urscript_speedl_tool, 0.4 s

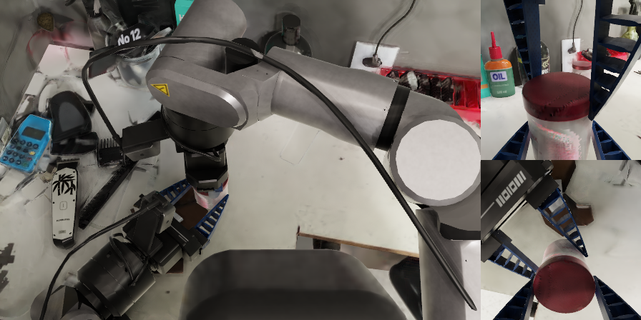R -32 728 385, 1 100 0, -11 0 99, 55. L -37 771 382, 66 0 75, 75 0 -66, 53. Camera 857, 1 87 49, 100 -1 0

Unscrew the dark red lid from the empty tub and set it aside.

speedl(in_tool([-0.060, 0.008, -0.051, -0.01, 0.01, 0.31]), a=5) # right
rq_move(219) # right
speedl(in_tool([0.001, 0.000, 0.000, 0.00, 0.00, 0.00]), a=5) # left
rq_move(226) # left
